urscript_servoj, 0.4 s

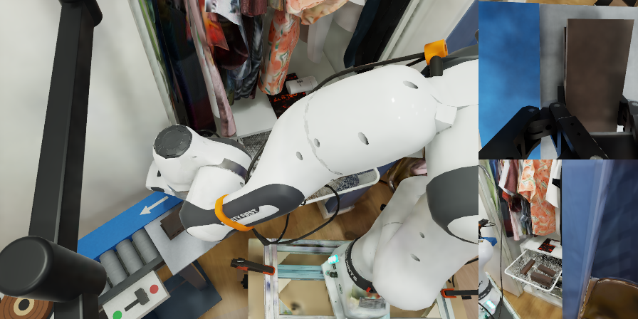R joints 65 -1 8 -145 -2 143 -53, 434 -125 154, -2 1 -100, -63 78 2, 46. Camera 322 146 968, 1 -45 -89, -100 -2 0
servoj([1.1374, -0.0180, 0.1474, -2.5306, -0.0367, 2.4954, -0.9275])
rq_move(123)

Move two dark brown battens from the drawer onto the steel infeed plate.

servoj([1.1390, -0.0144, 0.1496, -2.5389, -0.0484, 2.5335, -0.8871])
rq_move(220)
